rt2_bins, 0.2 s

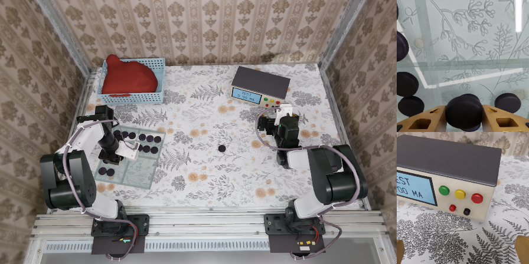R 394 -282 92, 93 -3 -36, -3 -100 1, 93. L 246 334 54, 0 0 -100, -98 19 0, 28. Camera -156 -6 944, 49 3 -87, 0 -100 -4

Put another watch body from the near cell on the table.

0 128 128 128 128 128 128 0 128 128 127 128 129 128 205
